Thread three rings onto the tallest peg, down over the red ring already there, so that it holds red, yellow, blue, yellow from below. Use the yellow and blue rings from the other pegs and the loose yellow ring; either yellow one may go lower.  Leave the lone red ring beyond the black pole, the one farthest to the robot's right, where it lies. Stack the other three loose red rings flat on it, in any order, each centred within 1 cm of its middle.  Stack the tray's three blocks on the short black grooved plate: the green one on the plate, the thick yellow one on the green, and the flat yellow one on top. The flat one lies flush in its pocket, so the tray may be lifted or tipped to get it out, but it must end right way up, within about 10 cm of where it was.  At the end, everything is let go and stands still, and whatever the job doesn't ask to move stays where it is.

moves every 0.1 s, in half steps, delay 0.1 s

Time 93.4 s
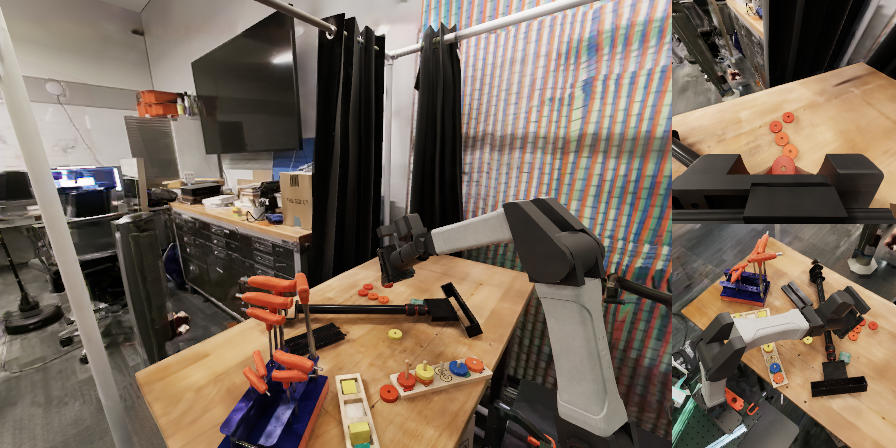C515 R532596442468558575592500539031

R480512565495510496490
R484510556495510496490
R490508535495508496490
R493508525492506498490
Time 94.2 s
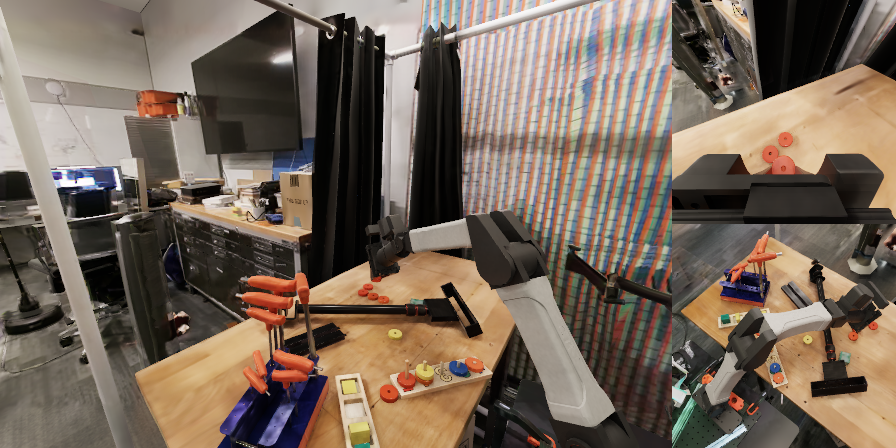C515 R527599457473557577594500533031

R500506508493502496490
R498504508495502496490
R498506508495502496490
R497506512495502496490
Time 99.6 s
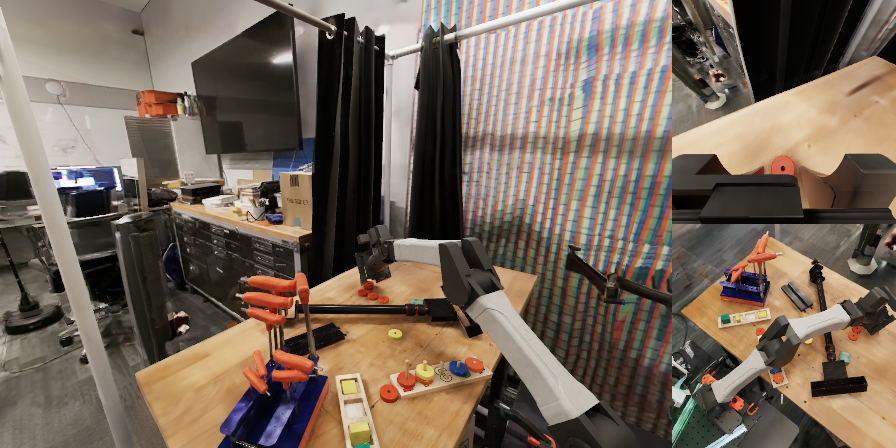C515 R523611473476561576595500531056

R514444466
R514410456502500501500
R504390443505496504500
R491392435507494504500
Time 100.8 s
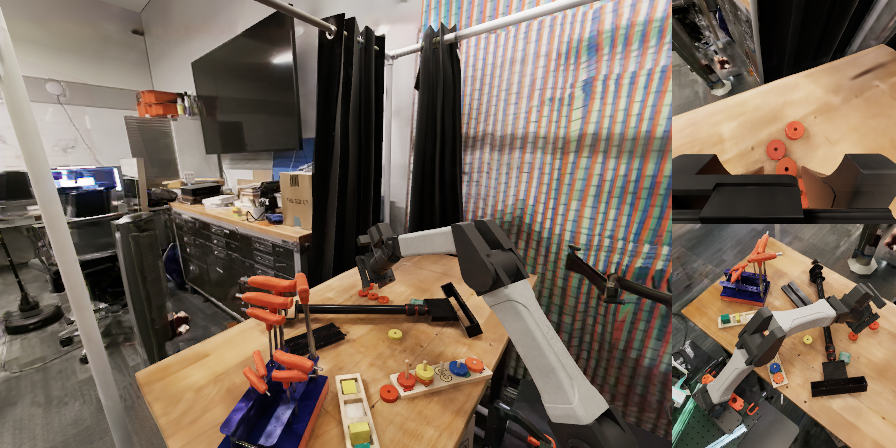C515 R523608455474567570593499535056

R485432496518500509500
R487440494516500509500
R488450490514500508500
R490454491512500508500
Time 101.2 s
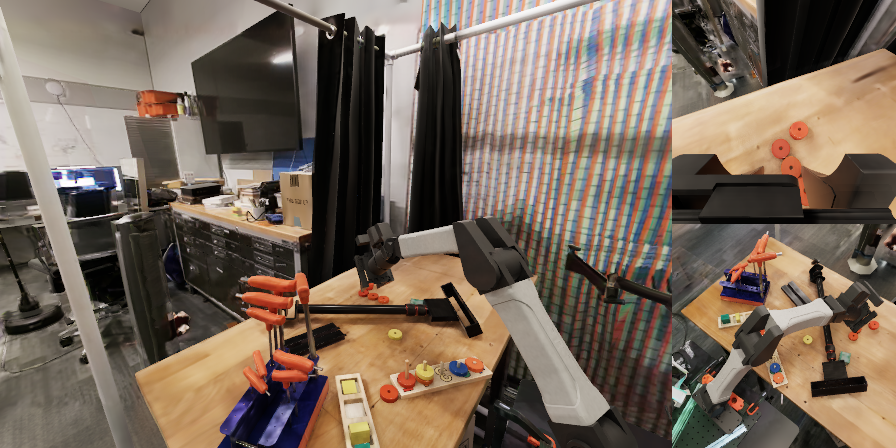C515 R521608454473565571593499537056

R491448495512502508500
R494442500514502508500
R493440502514502508500
R496440501514502508500
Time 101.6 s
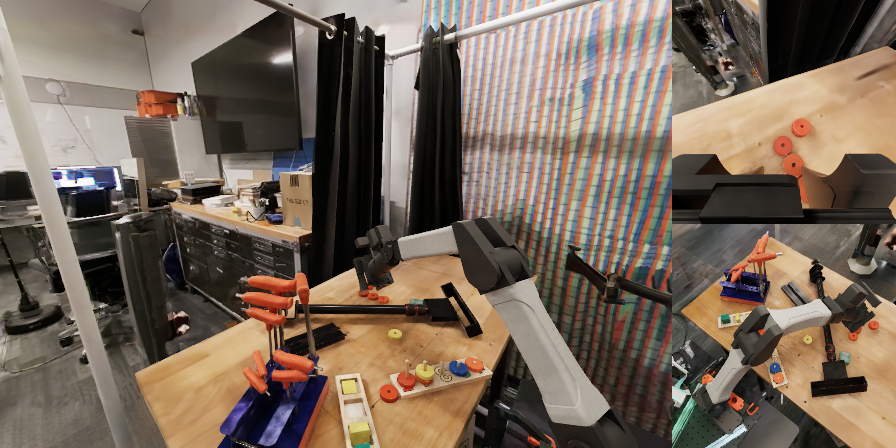C515 R521609453472565571593499537056

R496440501512502508500
R496444501512502508500
R495458505509502505500
R498482501
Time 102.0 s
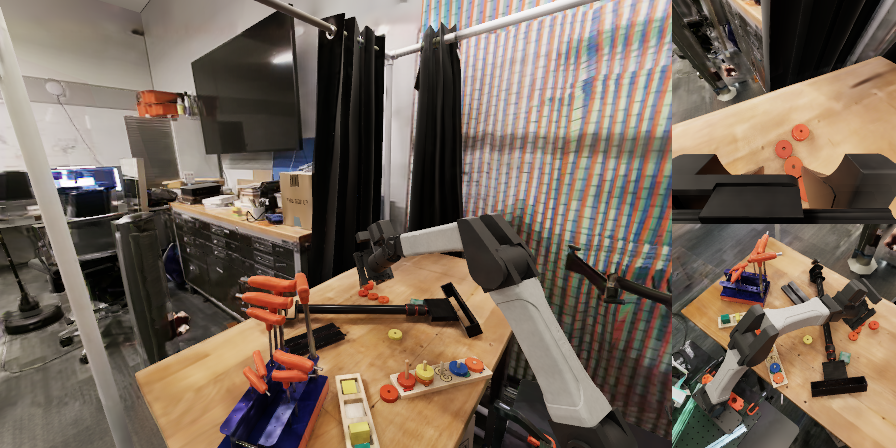C515 R520602453470561574593500537056

R502506501
R504516499
R506516500
R504516499
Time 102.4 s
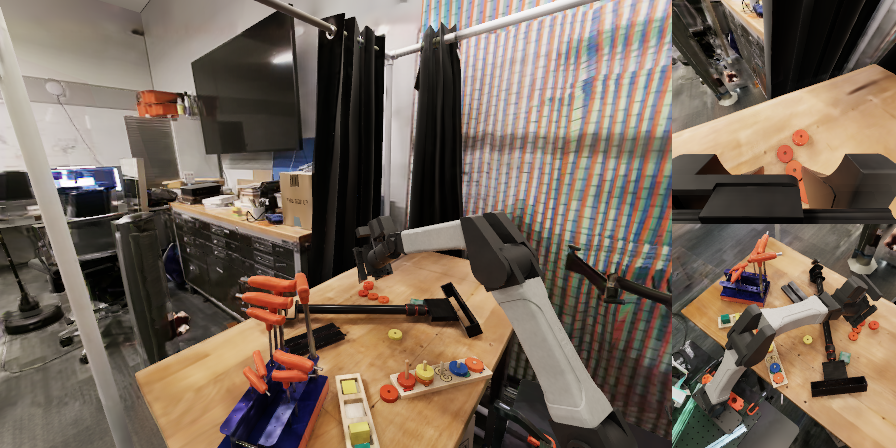C515 R519599453470559575593500537056

R504516499
R502516499
R502514499
R502514499
R502514499
R502514499
R498526514
R492538529498500499500
R490550537
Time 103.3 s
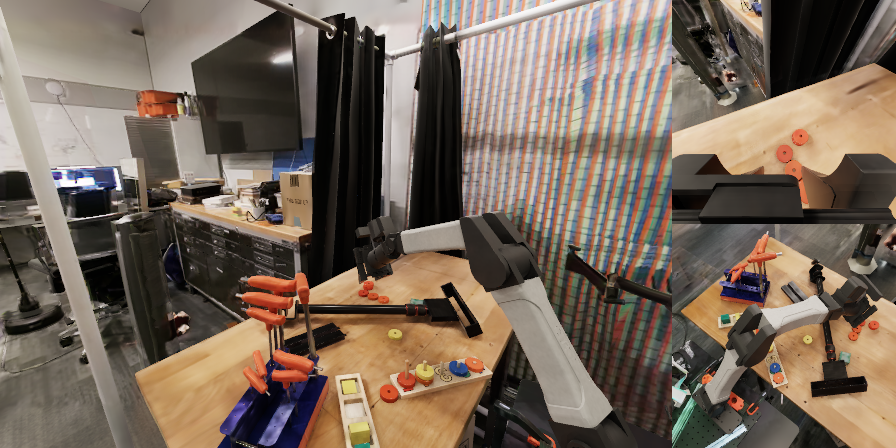C515 R519600454471559575593500537056

R489552530
R490540528
R492514527
R492500529509500505500
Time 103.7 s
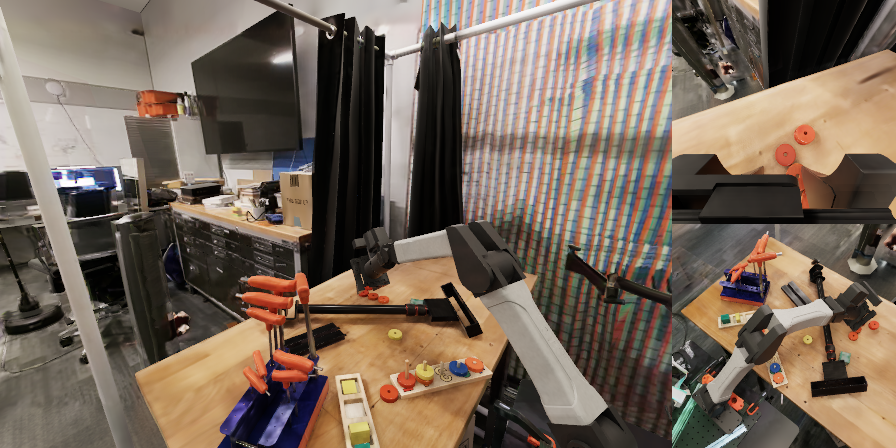C515 R518612456472564572593499537056

R491494531510500507500
R491498531510500507500
R491502531509500507500
R494504529509500507500
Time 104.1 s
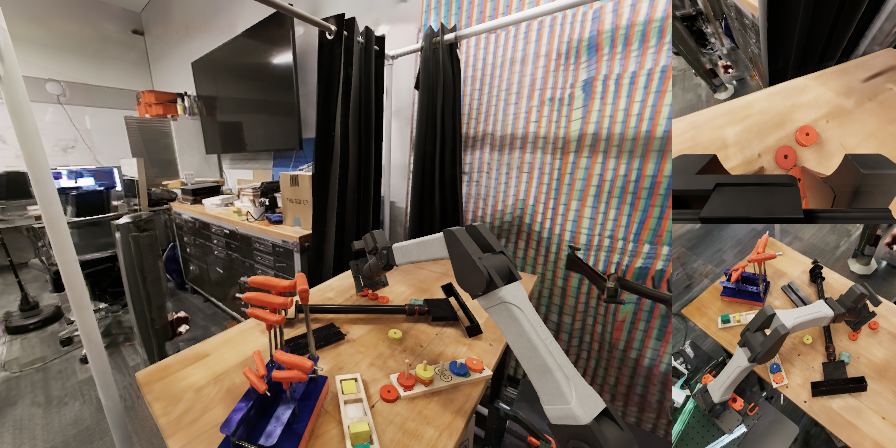C515 R517613458472563572593499537056

R494504527509500507500
R495510526507500504500
R496512522507500504500
R498512520505500504500
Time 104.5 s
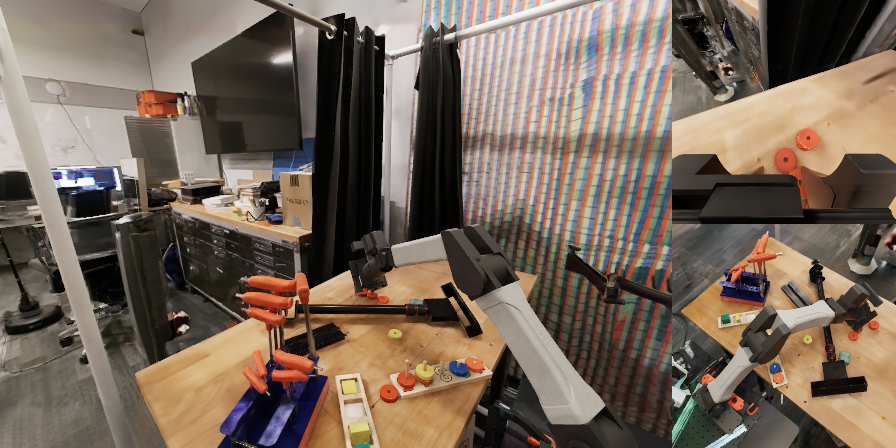C515 R516613459472561574593499536056

R499512516
R500512515
R500512515
R501512513
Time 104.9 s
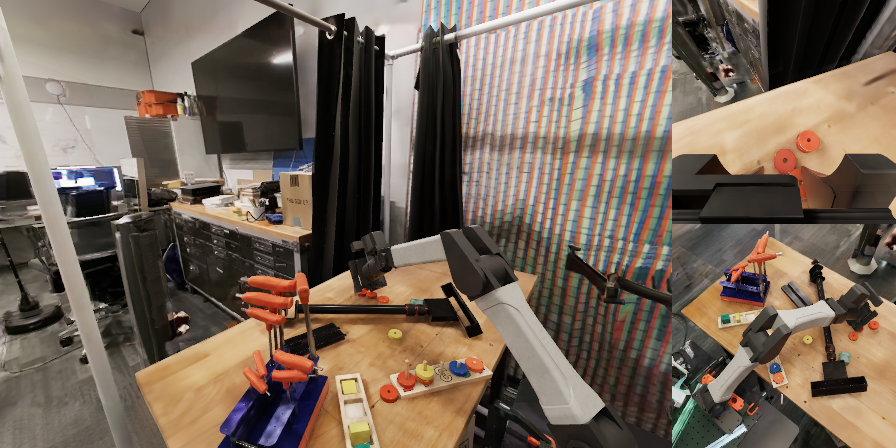C515 R516613460471561574593499536056

R501512511
R503512505
R504512501
R503512497
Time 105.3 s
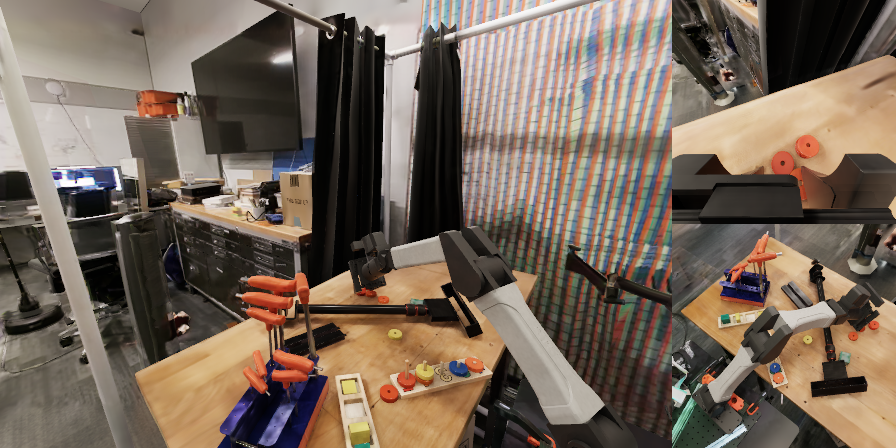C515 R516613462471558576593500536056

R504512495
R504510495
R504512495
R504510495
R504510495
R504510495
R504510495
R504510495
R503484497498500499500
R502460501
R501438498500502500500
R499416496
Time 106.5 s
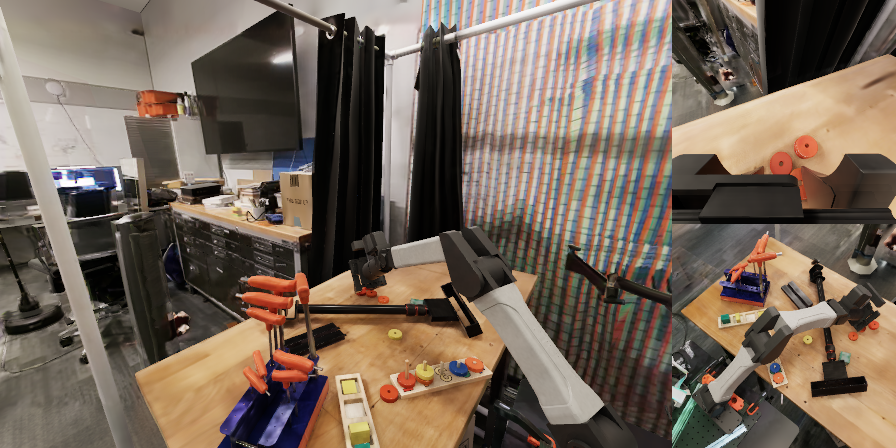C515 R517613462472561574593500536056

R494412486506508502500
R487408480507512504500
R486410475509516505500
R486404475513518506500
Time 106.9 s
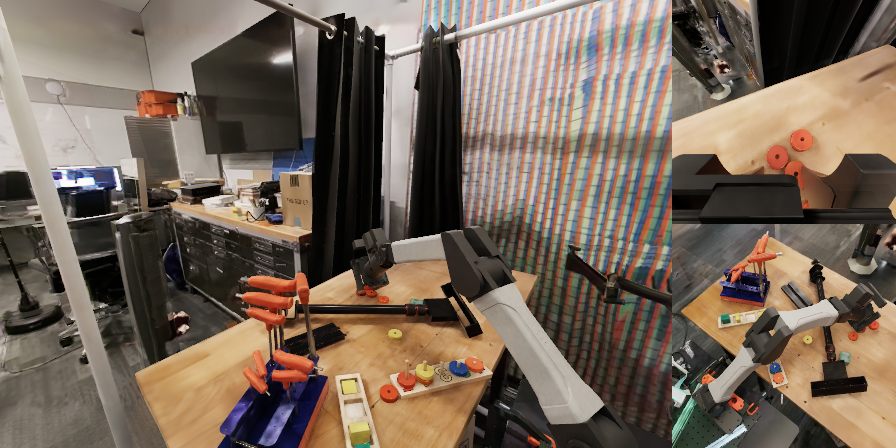C515 R519613460476565572595499532056

R485402473515518506500
R487402471515516506500
R491400474516516509500
R490400483518512509500
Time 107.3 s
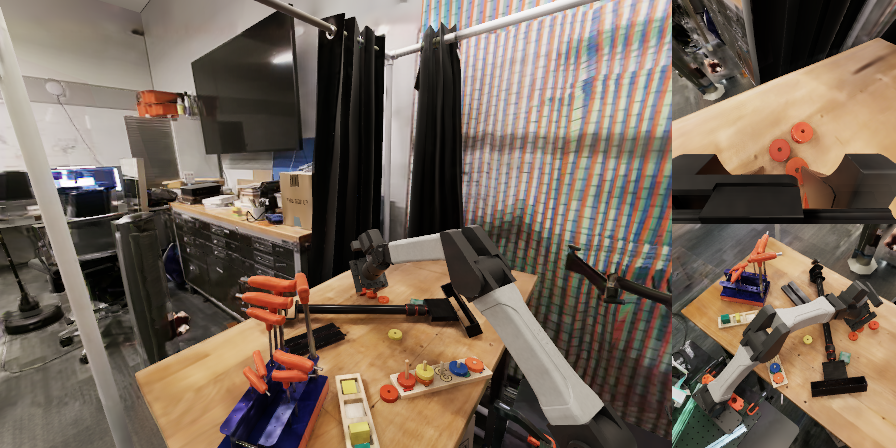C515 R518613457482567572596498526056

R492404485518512509500
R489406487518514509500
R487406488518510509500
R484406491518508509500
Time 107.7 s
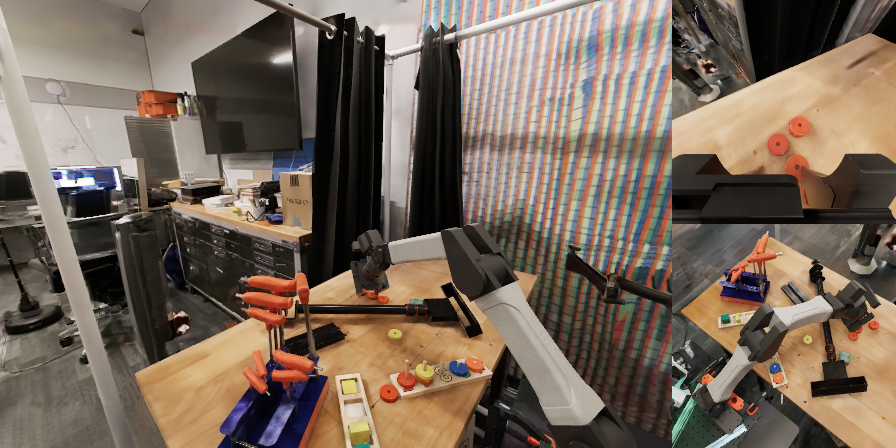C515 R519613455485567573597498522056

R483406493518504509500
R485406494518504509500
R485406494519504507500
R485406494519504507500
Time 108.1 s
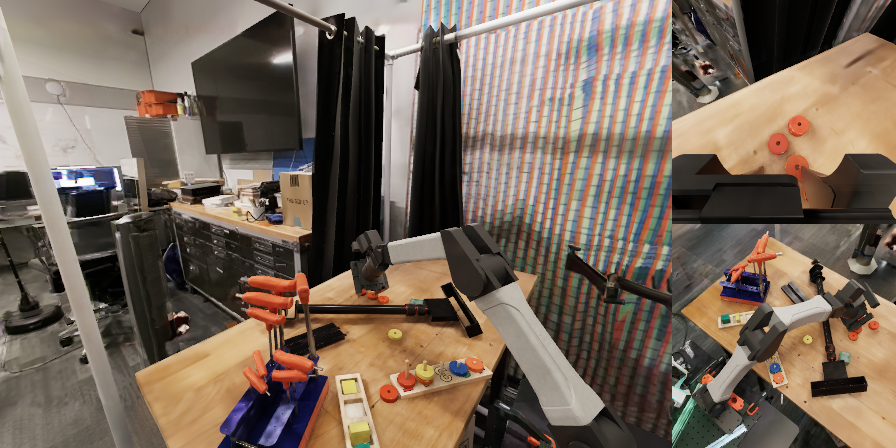C515 R519613455486567573598498520056

R485408496518502509500
R489416501516502509500
R496438505514502508500
R502466509509502505500
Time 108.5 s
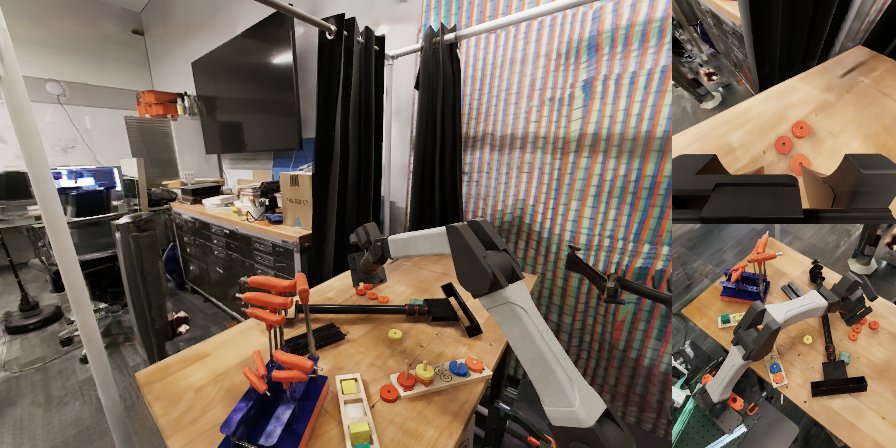C515 R517602453485562577598499520056

R502494509
R500508508
R498508508
R496508505
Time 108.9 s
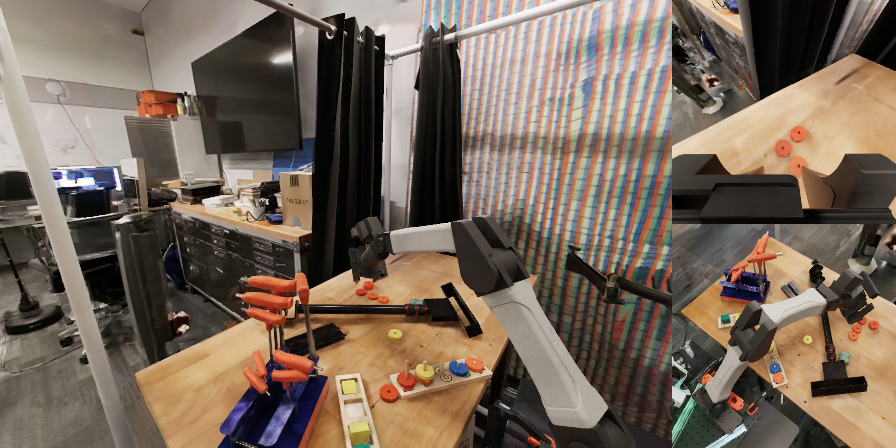C515 R517600453485560578598500519056

R496508505
R497510503
R499512502
R498512499
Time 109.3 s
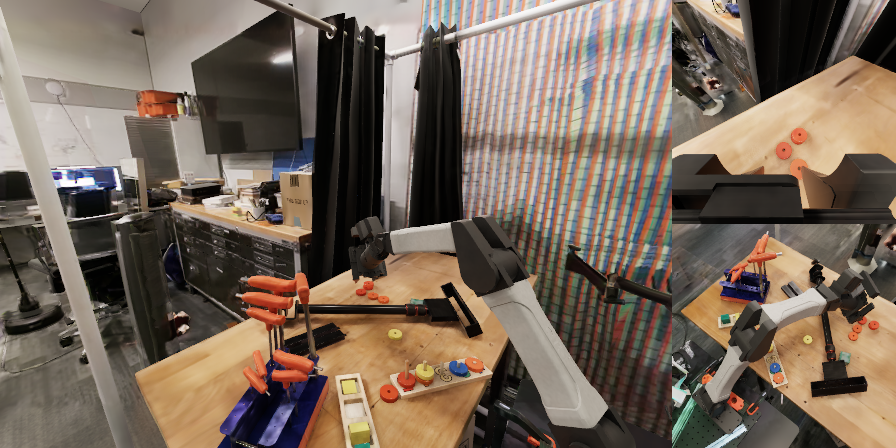C515 R517600454484559579598500519056

R498512499
R499512498
R499524516
R497538532
R492550541
R493546546
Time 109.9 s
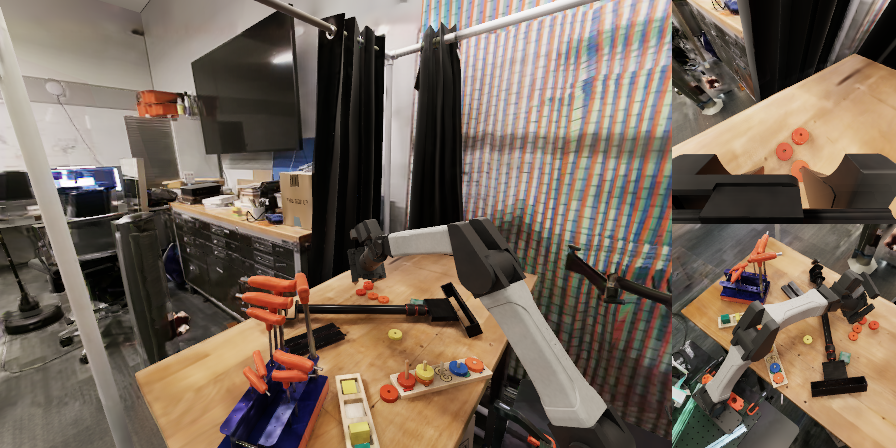C515 R516605456485561578598500519056

R496528543
R495504534505498504500
R492494529507496504500
R490492526507496504500
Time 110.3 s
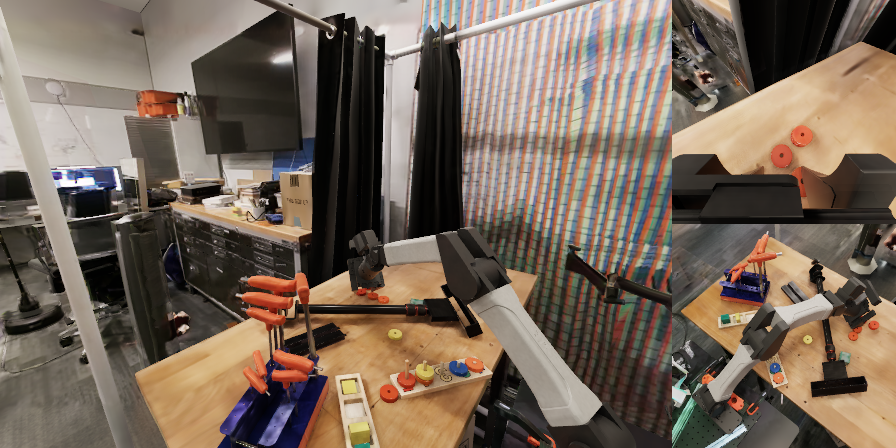C515 R516612459487562577598499518056

R490498526507496504500
R493504525505496504500
R493508523
R496508522
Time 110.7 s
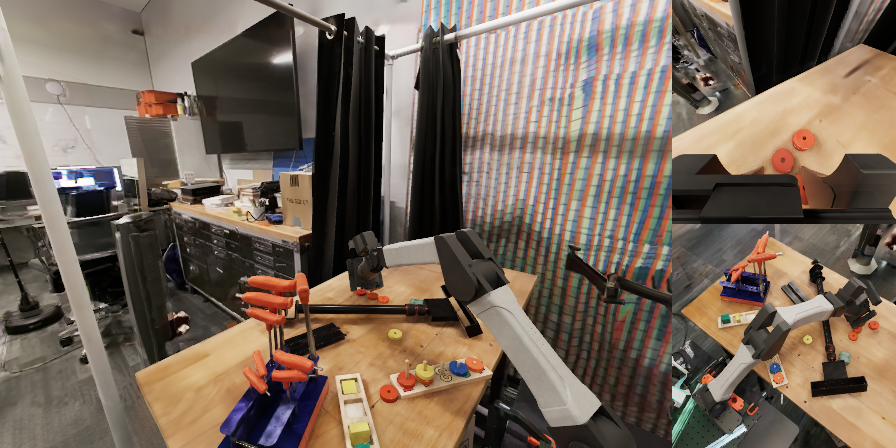C515 R515613461486561578598499518056

R496508522
R497506518
R498504516
R499502512
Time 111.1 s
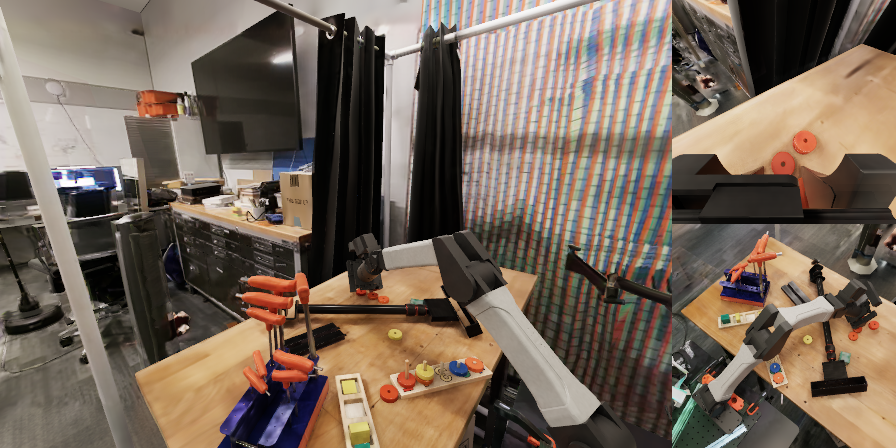C515 R515614462486560579598500517056

R499502512
R499502510
R499502510
R500500508
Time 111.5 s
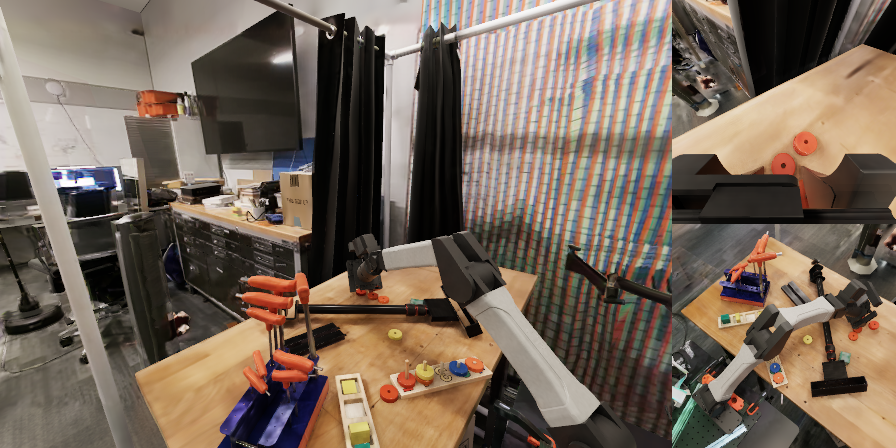C515 R515615463485559579598500518056

R501498504
hold
hold
R497498497
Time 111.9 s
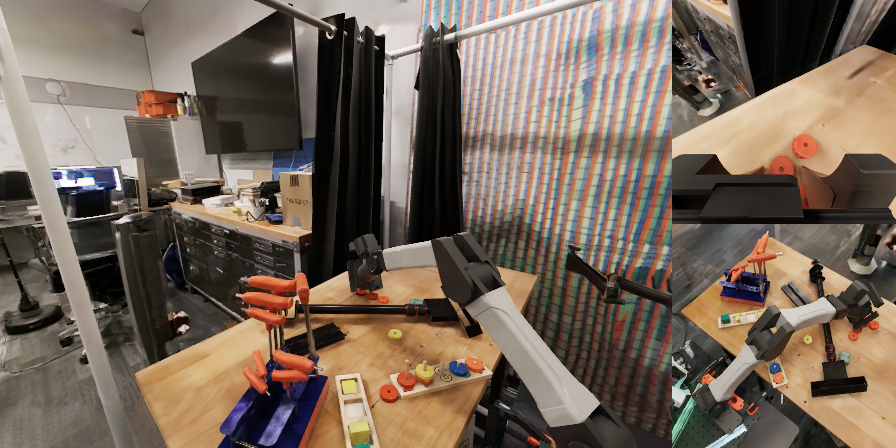C515 R515615464484559579598500519056

hold
hold
R499498498498500499468
R499498498498500499468
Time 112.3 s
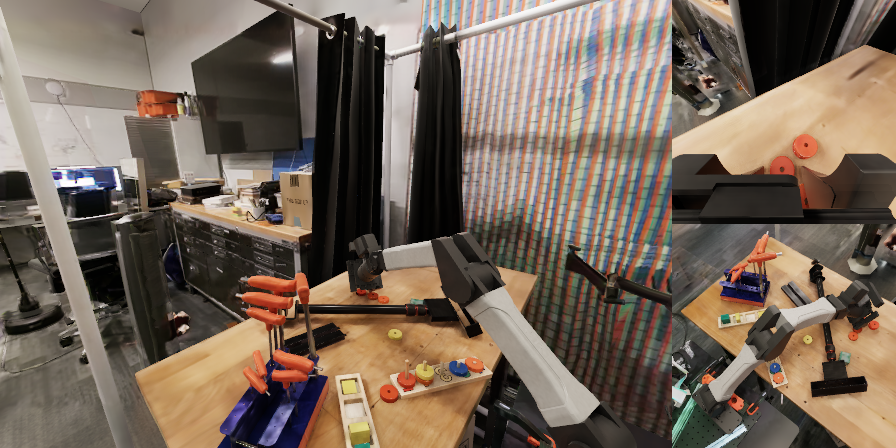C515 R515615464484559579598500519042

R501500498498500499482
R502508494497500497493
R504512493497500497492
R502510494497500497492
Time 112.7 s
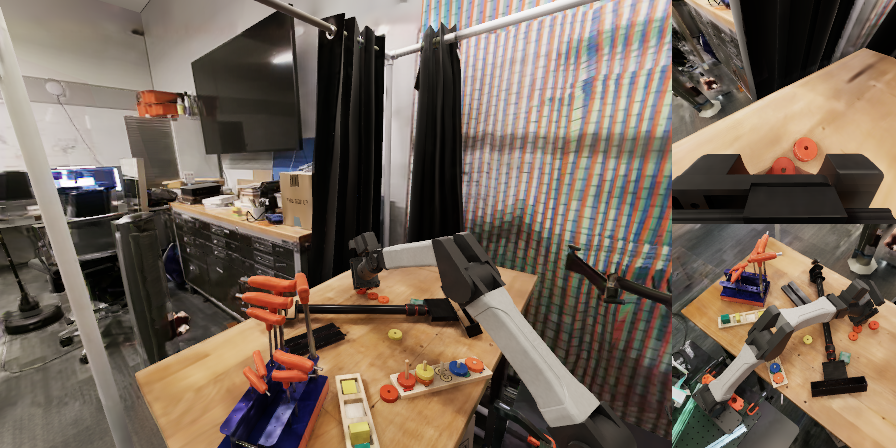C515 R515613464484559579598501519032

R504486495
R504460495
R516430494500492500490
R527404493502484501490
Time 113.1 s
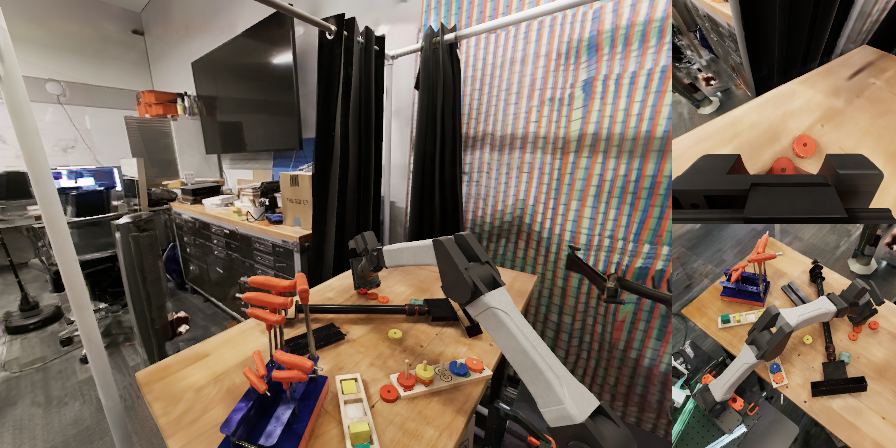C515 R515612464484560578598500520032

R549406487502474501490
R569390484506470502490
R561392490512476503490
R541410493513480504490
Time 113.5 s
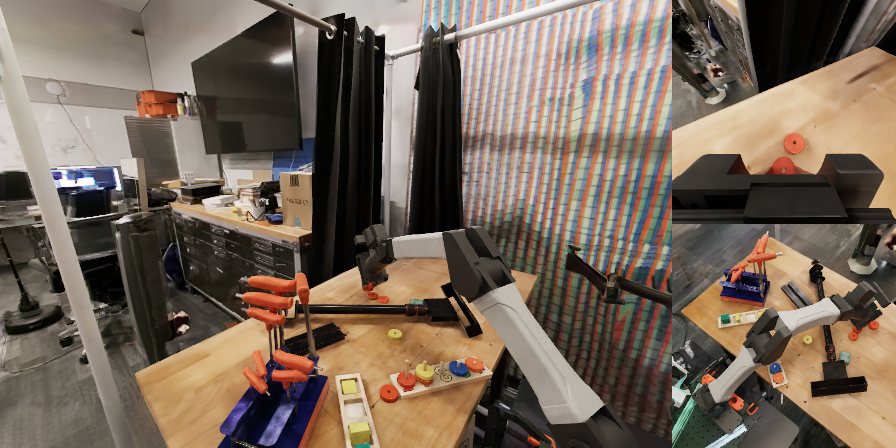C515 R522608462478564574596499529032

R517438492511482505490
R507462490507484504490
R500464494507488504490
R497452497511492505490
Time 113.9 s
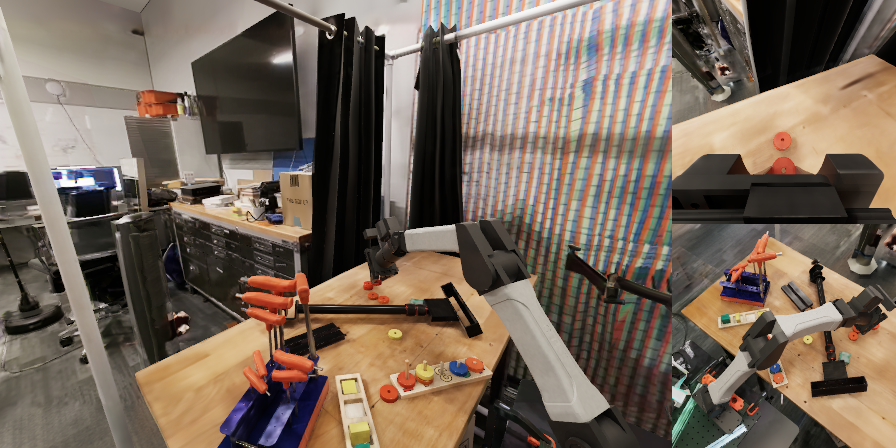C515 R527605461472564571593500537032

R499448502513496506490
R501448502513498506490
R503448503513500506490
R503448503513500506490
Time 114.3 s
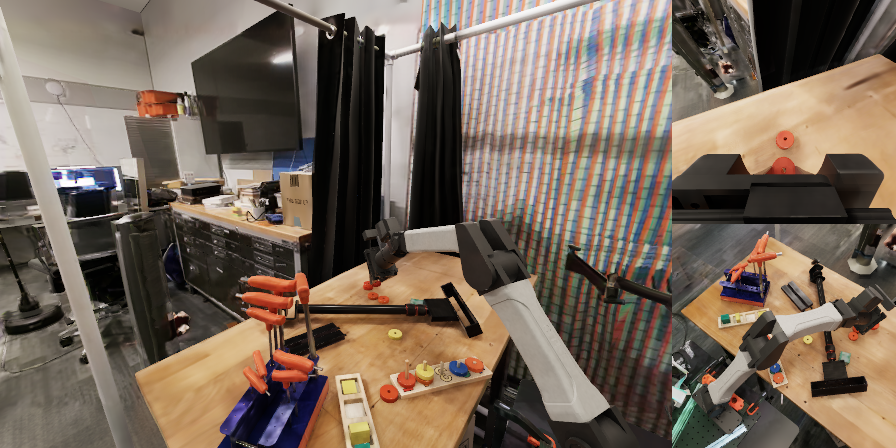C515 R527605461471565570592500538032

R502446507513500506490
R501450511513500506490
R501464511511500505490
R500486506
